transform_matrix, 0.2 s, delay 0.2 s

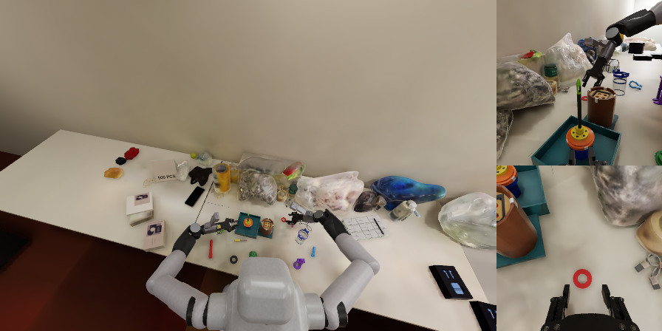R 531 -231 52, 32 56 -76, 87 -49 1, 47. L 467 127 102, 30 -92 -25, -95 -31 0, 20. Camera -42 72 1269, 65 -1 -76, 0 -100 2
right matrix: 0.371 0.871 0.321 0.531 0.666 -0.491 0.562 -0.231 0.647 0.006 -0.762 0.052; gripper: 0.047
left matrix: 0.076 -0.950 0.304 0.467 -0.241 -0.314 -0.918 0.127 0.968 -0.004 -0.253 0.102; gripper: 0.020

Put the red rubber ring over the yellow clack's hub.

right matrix: 0.371 0.874 0.314 0.528 0.670 -0.486 0.561 -0.230 0.643 0.003 -0.766 0.049
left matrix: 0.076 -0.950 0.304 0.467 -0.241 -0.314 -0.918 0.127 0.968 -0.004 -0.252 0.102
